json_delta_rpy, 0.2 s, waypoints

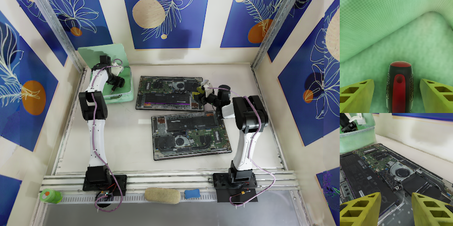R 475 -156 94, 67 70 -24, 72 -69 -1, 35. L 614 327 20, 43 -8 -90, -37 -92 -9, 55. Camera -164 -9 951, 50 0 -86, -2 -100 -1

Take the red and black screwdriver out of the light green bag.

{"right": {"grip": 0.37}, "left": {"position": {"x": 1.7, "y": -0.5, "z": -3.9}, "grip": 0.50}}
